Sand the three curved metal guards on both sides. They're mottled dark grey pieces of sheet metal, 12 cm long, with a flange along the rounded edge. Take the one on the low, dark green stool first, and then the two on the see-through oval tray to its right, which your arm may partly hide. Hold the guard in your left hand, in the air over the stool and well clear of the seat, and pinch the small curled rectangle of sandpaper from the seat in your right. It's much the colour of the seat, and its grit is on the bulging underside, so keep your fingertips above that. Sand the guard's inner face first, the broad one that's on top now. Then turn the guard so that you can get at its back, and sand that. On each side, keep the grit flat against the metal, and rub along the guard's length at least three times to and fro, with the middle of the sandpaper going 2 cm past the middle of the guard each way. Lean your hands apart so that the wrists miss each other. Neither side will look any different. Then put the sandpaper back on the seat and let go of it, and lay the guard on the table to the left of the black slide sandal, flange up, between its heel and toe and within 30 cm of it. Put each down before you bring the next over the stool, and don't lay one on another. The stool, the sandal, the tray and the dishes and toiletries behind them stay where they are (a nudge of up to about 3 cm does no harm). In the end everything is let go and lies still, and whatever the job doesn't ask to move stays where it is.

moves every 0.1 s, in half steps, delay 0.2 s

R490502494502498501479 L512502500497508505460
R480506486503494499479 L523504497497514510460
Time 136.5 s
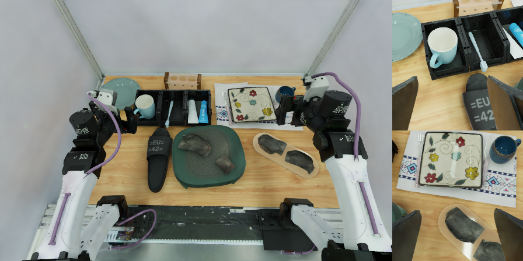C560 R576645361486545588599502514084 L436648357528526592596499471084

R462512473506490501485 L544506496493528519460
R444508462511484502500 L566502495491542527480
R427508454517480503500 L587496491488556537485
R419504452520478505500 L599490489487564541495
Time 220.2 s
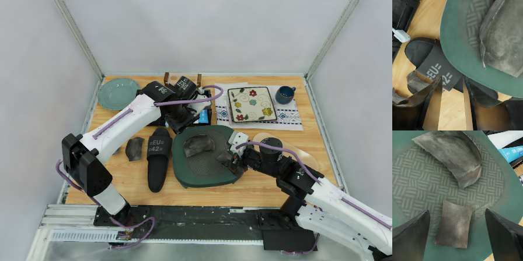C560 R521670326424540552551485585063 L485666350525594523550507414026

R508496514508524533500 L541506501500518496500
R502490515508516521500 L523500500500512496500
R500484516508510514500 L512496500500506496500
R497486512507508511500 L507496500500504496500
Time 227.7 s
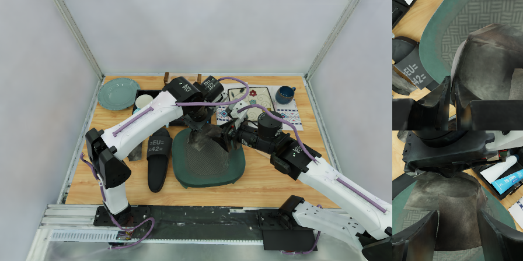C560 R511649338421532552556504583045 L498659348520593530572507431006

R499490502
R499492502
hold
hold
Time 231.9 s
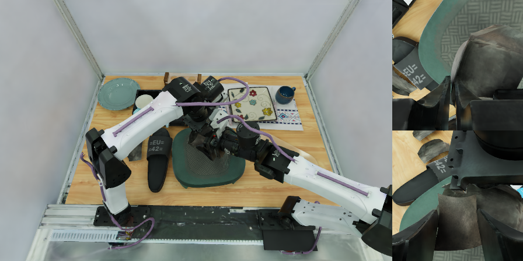C560 R497655331418533546551505586045 L498660347520593530572507431006

R573530573497514494490
R593530590494510494490
R597532583494500494490
R557534536494490494490
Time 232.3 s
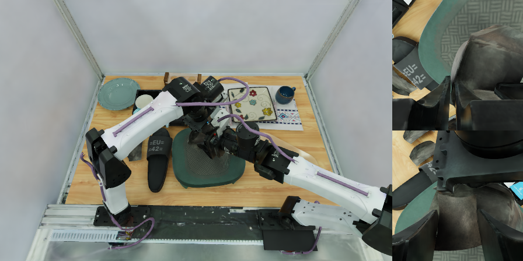C560 R502655338423533554559505581045 L498660347520594530572507431006

R523538500493484491490
R469542447493482489490
R439544415494486487490
R422542396494490487490
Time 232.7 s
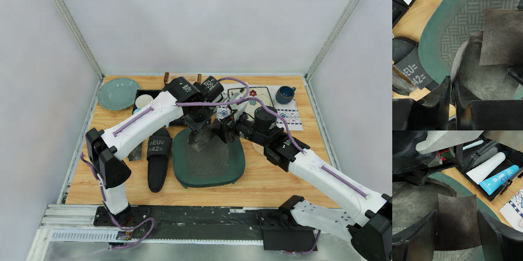C560 R512655349424532557562506578045 L498660347520594530572507431006

R427540399495500488490
R468538444497510489490
R499534483498516492490
R546532541497518494490
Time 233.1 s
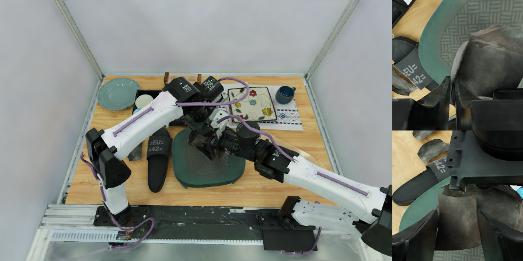C560 R498655333418533547551505586045 L498660347520593530572507431006

R575530574496516495490
R595530591494510494490
R595532582494500494490
R556524538498490496490
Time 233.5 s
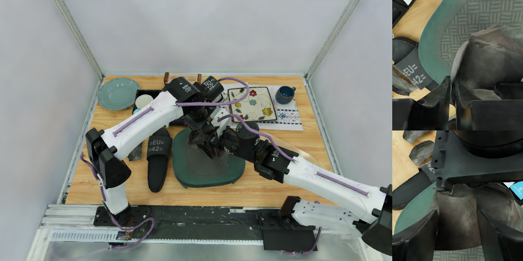C560 R502655338423533554559505581045 L498660347520593530572507431006

R518516506502484497490
R493482480504482498490
R493446477505486499490
R525446457495496504490
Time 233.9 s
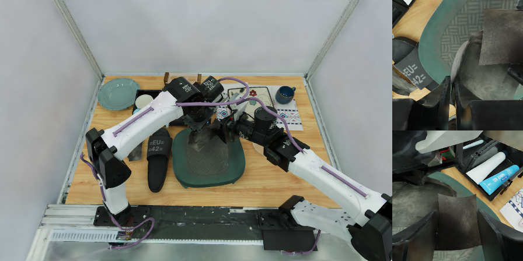C560 R513655349425532558563506578045 L498660347520593530572507431006

R556458433484502507490
R579496417464512514490 L502498501501494491494
R584524417445520518490 L502498501500488484494
R564556435426528523490 L503498499501472463494
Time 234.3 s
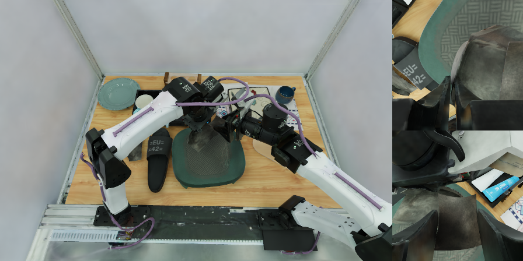C560 R515643344421526556560507580045 L498660347520593530572507431006

R544578449413530525490 L502488501503458444494
R522586467404532529490 L504472505507442418494
R515582479402536532490 L516456512510434401494
R507572488402538535490 L529454517512428389494
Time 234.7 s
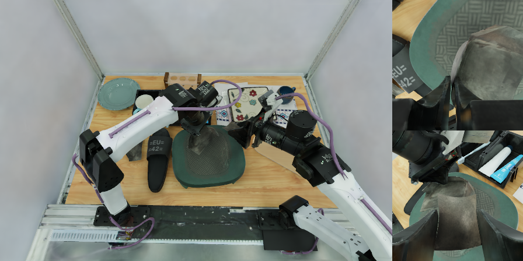C560 R525639337425526561566534567045 L496665346525592530580498440006

R500564496405540539490 L540454523511426383494
R492554505408542538490 L545456526509424382494
R487544511412542539490 L544448531510424381494
R481538521415542538490 L542440534513426384494
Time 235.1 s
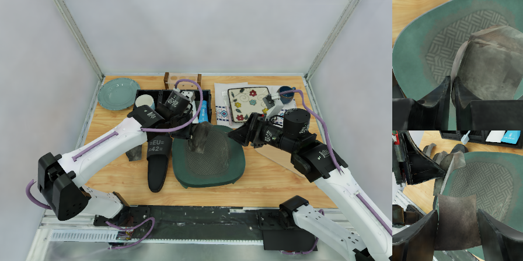C560 R526646337429538559565568534045 L493666344547575547588464470006

R475532530419544538490 L536432538514428385494
R469530537426542535490 L530426539516434395494
R463528543432540532490 L528424535516440402494
R460522544444534527490 L520424533516452421494
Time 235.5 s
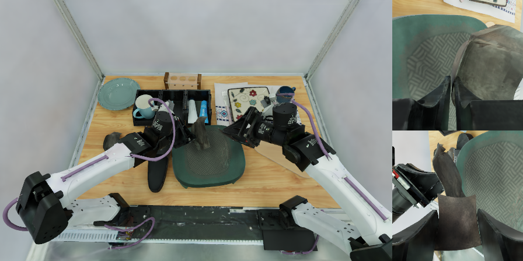C560 R522651341432548555553584493045 L495669345555551566570428498006

R457514544453530524490 L513426529515460435494
R470506527472520516490 L506430525514472453494
R484502516485512510490 L503440518513482466494
R495500504492508505490 L502452513511490478494
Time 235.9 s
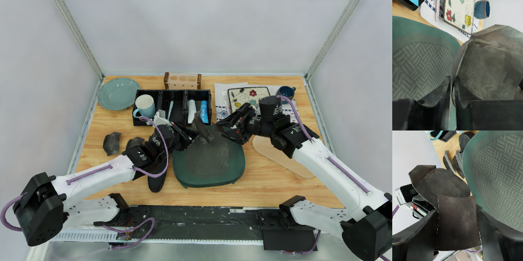C560 R517655348434554551539584461045 L498667347552533579545411508006

L500462507509494485494
R500506500 L500470504507496488494
R501506498 L501470503507496488494
R499506497 L501474503506498490494
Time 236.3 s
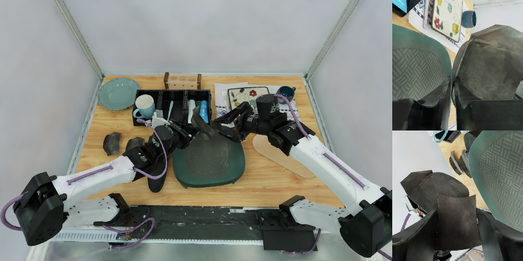C560 R516655349433554552533583456045 L498664348550528582538408508006

R499506497 L502484501504498493494
R499506497 L502494501
R501504498
R501504498 L501506498
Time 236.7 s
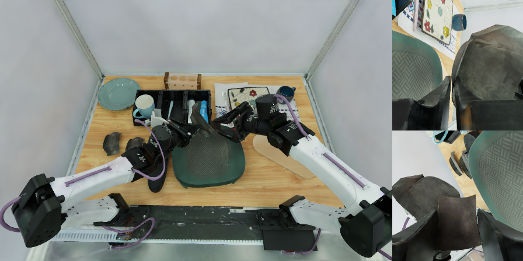C560 R516655349434554552533583456045 L498660349550522584533406505006

R501504498 L501506498
R501504498 L501504498
R501504498 L500504500
R501504498
R501504498 L500504500
R501504498
R501504498
R501504498 L500504500
R501504498
R501504498
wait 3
R491514499503492506490
R480524498506486513490 L501502498
R471528494506486513490 L503502495
R464526490506488510490 L506502494
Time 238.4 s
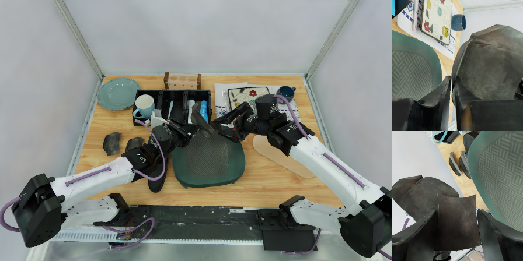C560 R515656349434554552533583456045 L498660349550522584533406506006

R453492500506490510490 L518500478
R447468508506490510490 L528500465
R450460529504494509490 L538500451
R452446546507496509490 L542498446
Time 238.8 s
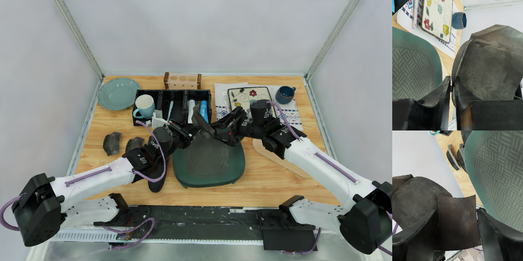C560 R511660348430552548534584458045 L499660348550523584533406506006

R462452536508498510490 L530496462
R474470520508498507490 L513496487
R498496487505496508490 L482494527500494500494
R509508468505496508490 L470492547
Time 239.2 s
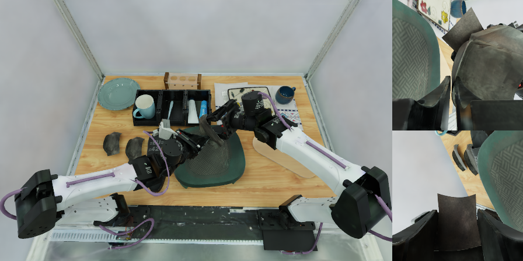C560 R505657353429552547533584457045 L506661338551523583534406505006

R524518451505494508490 L455492564
R532520438504494509490 L450492568
R521502452504492509490 L470488543504506500494
R509492466502490508490 L488486521505506499494
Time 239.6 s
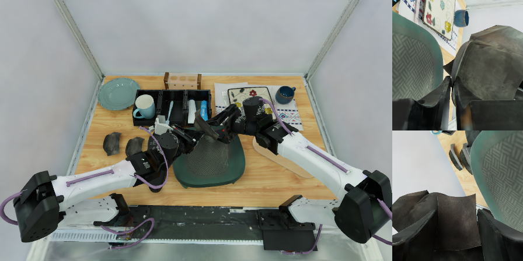C560 R507660349429552548533584457045 L501662345548525584533406508006

R488472497501492505490 L515484486506504497494
R477460519501494503490 L535482460508504498494
R464454537501494503490 L547484444508502498494
R455450552504496505490 L557484431505502496494
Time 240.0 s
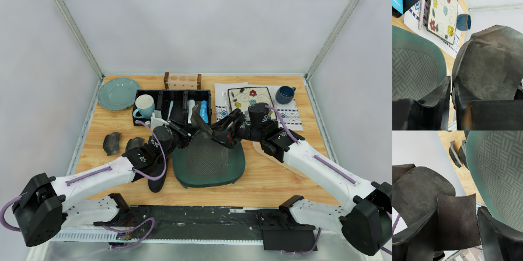C560 R509660346428550548532585458045 L498662348548525584534406509006

R465470535504496505490 L534484458503498495494
R479488516 L513486487502494497494
R498500485504494505490 L485488526502494497494
R511508465505494508490 L470490547
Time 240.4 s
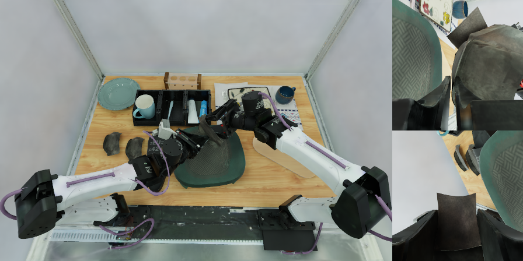C560 R505656353429551548532585457045 L505661339551523583534406505006

R523518446505492508490 L457490565
R533520433503492506490 L451488571
R520498454507492509490 L474486540504508498494
R509490468505492508490 L488484521505506499494
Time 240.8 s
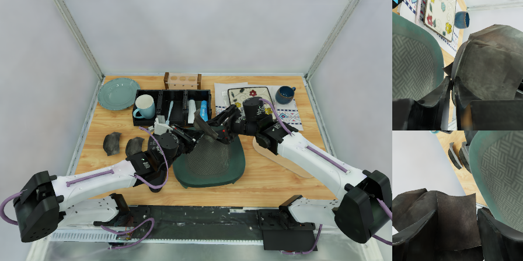C560 R507661349428552547533584457045 L501662345547525584534406509006

R489474498503492506490 L517484487508506498494
R478464522502494504490 L537484461508506498494
R465456540 L550484443507504500494
R457450553505498503490 L557484431506504497494
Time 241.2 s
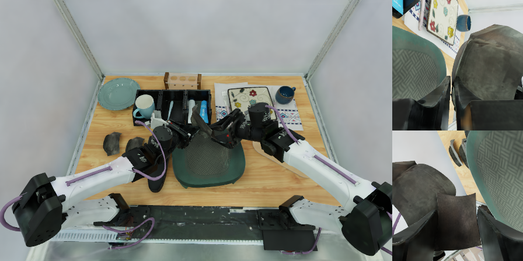C560 R509660346428550547532585458045 L498662348548525584534406509006

R467466536505496503490 L538484455
R478484517 L516486484503496495494
R499500486504496505490 L489488522
R511510462505494508490 L474490545
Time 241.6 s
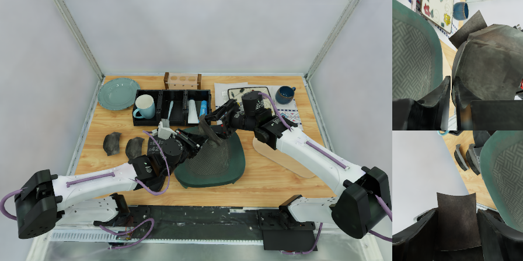C560 R505657353428551547532584457045 L505661339550523583535406505006

R523518446505492508490 L458490563
R530520434503492506490 L452488569
R519498456507492509490 L474486540504508498494
R508490470505492508490 L492484518505508499494
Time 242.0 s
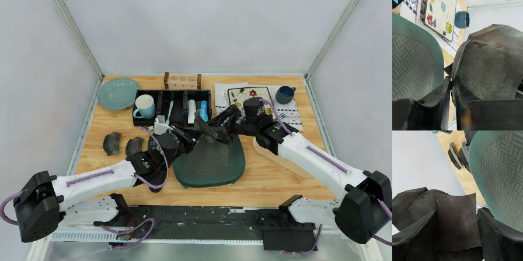C560 R507661349428552547533584456045 L500662345547525585534406508006

R491474499504492505490 L519482483506506497494
R478462522502494504490 L538482460508506498494
R467454541503496502490 L551482442506504497494
R457450553505498503490 L557484431505504496494
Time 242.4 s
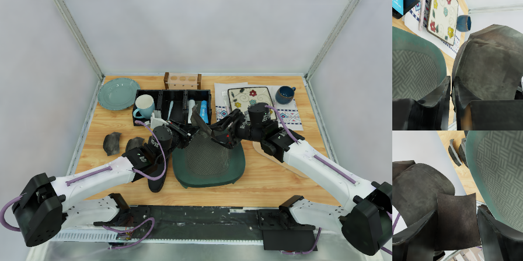C560 R509660346428551547532585458045 L498662348548525584534406509006

R467468536505496503490 L537484457
R478486517503496502490 L515486486502494497494
R499502486504496505490 L489488522
R511508465505494508490 L472490544
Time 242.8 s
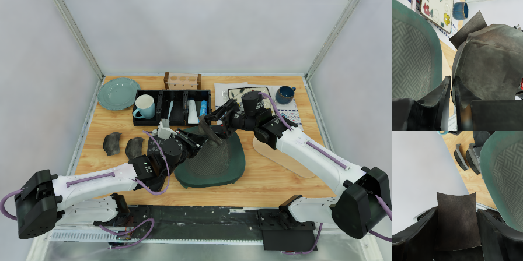C560 R505657353428551547532584457045 L505661339550523583534406506006

R523518446505492508490 L459488562
R530520434505492508490 L451488571
R523500460508496507490 L475486539505508499494
R516488481507498504490 L495484513505508499494
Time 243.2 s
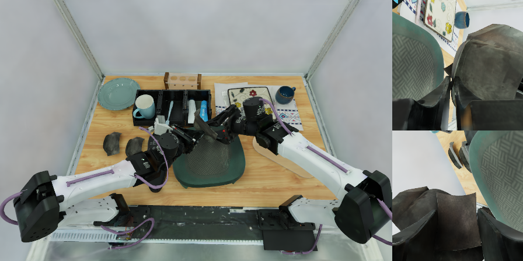C560 R507661349428552546533584456045 L500662345547525585534406509006

R529494506524494491490 L496482495505510503494
R547508519541490478490 L486484492501512510494
R554514511562482467490 L462486487495514520494
R553518501575476460490 L443488482489516531494
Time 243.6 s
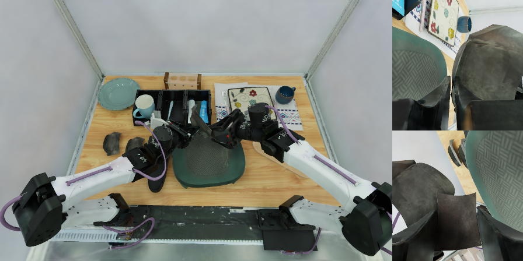C560 R509660345428550548532585459045 L497662349547526584534406509006

R539518486582472456490 L424484476484522542494
R531512486588470454490 L416488469479526551494
R526508483591470452490 L407502461475530557494
R521506480593470453490 L403518452469534563494
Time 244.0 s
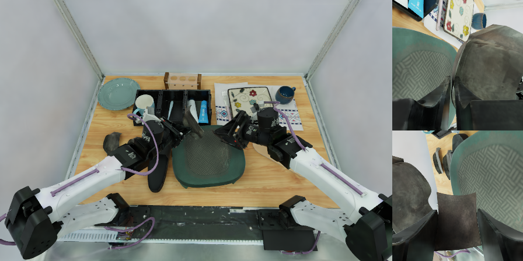C560 R517663345431548554548586485045 L490662348547535581545411513006

R518506478594472451490 L401528444466536566494
R518504478593474453490 L400528441464536565494
R515504479593474453490 L400530441464538565494
R515504479593476453490 L397534442462538564494
